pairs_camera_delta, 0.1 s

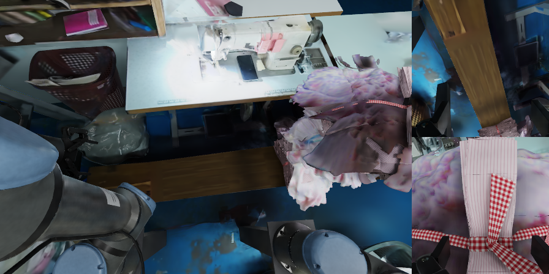R 622 -95 584, 8 -12 99, 98 18 -5, 86. L -339 63 604, 30 21 93, 12 -98 18, 87. Camera 792, 3 -38 -92

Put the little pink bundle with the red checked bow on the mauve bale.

R: position x=-2 y=+4 z=-30 grip=-1 | L: position x=+0 y=+0 z=+0 rotation rx=+0.0 ry=+0.1 rz=-0.1 grip=+1
